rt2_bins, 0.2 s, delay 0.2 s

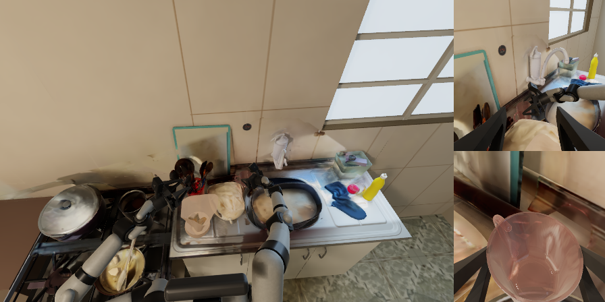R 670 -205 188, 65 62 -43, 69 -72 1, 72. L 393 97 522, 60 -80 1, -80 -60 -1, 47. Camera -129 -46 1221, 70 -4 -71, -8 -100 -2

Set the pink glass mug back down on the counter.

0 128 129 129 128 126 129 168 128 128 128 128 128 128 119
